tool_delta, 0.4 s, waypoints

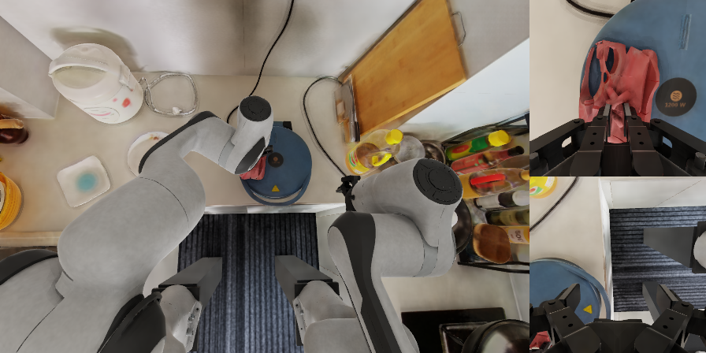R 253 614 57, -1 100 -2, -2 -2 -100, 85. L 9 768 253, 0 100 0, 100 0 2, 12. Camera 921, 6 97 22, 100 -6 0

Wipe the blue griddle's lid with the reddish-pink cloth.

L501443478500500500488
